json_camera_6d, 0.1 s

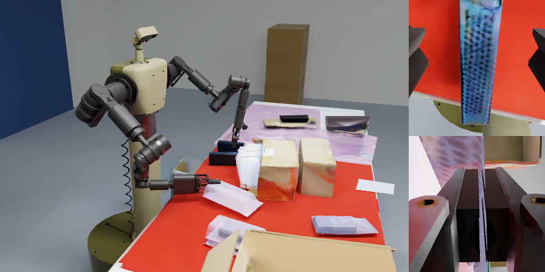R 58 215 1781, 99 -1 17, 6 -92 -39, 2. L 160 41 2129, -17 92 34, -3 34 -94, 58. Camera 896, 0 -94 -34
{"right": {"position": [0.058, 0.215, 1.781], "rotation": [-0.156, -0.394, 0.906, 0.060, -0.919, -0.390], "gripper": 0.002}, "left": {"position": [0.160, 0.041, 2.129], "rotation": [0.984, 0.174, 0.033, -0.029, 0.341, -0.940], "gripper": 0.058}}

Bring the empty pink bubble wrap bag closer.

{"right": {"position": [0.059, 0.226, 1.787], "rotation": [-0.182, -0.396, 0.900, 0.071, -0.918, -0.390], "gripper": 0.000}, "left": {"position": [0.160, 0.041, 2.129], "rotation": [0.984, 0.174, 0.032, -0.030, 0.342, -0.939], "gripper": 0.060}}
